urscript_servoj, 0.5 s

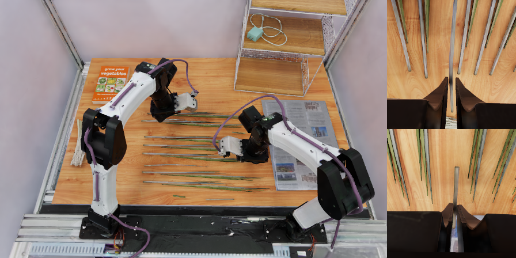R joints 30 87 58 -58 -9 -61, 226 -187 64, -1 17 -99, 100 1 -1, 3. L joints -23 118 107 -75 9 63, 372 151 110, 1 -18 -98, -100 -6 0, 5. Camera -168 8 960, 50 2 -86, 2 -100 -2
servoj([0.5179, 1.5215, 1.0170, -1.0123, -0.1565, -1.0574]) # right
rq_move(245) # right
servoj([-0.4036, 2.0634, 1.8674, -1.3034, 0.1553, 1.1041]) # left
rq_move(241) # left

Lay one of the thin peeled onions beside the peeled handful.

servoj([0.5044, 1.5173, 1.0124, -1.0094, -0.1554, -1.0532]) # right
rq_move(251) # right
servoj([-0.3987, 2.0372, 1.8533, -1.2940, 0.1510, 1.0875]) # left
rq_move(250) # left
